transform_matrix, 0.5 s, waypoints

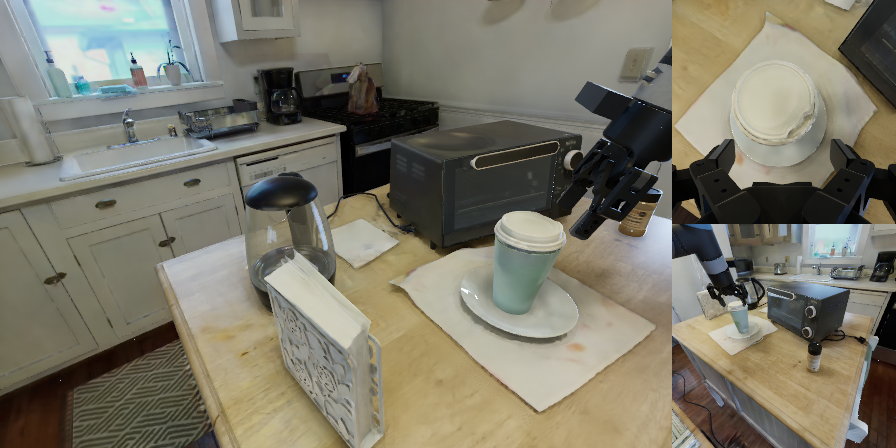R 430 -38 171, 32 17 -93, 49 -87 1, 85. Camera 310 470 400, 71 -53 -47, -63 -78 -6
matrix: 0.809 0.492 0.321 0.430 0.461 -0.870 0.173 -0.038 0.365 0.009 -0.931 0.171; gripper: 0.085

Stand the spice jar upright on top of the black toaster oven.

matrix: 0.826 0.321 0.464 0.426 0.289 -0.947 0.141 -0.054 0.484 0.018 -0.875 0.196
